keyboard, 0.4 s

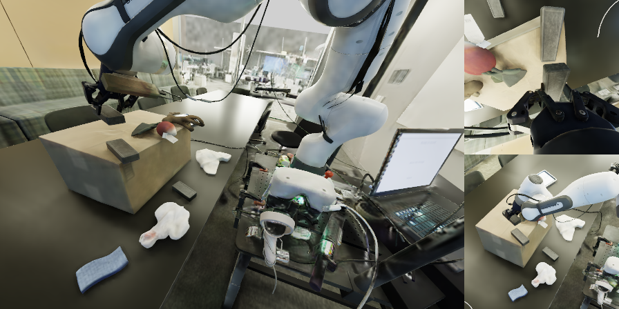R -396 207 502, -46 88 9, -57 -22 -79, 53. Camera 595, 8 53 85, 99 -15 0

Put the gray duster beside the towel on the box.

> a70 f42 w37 x40
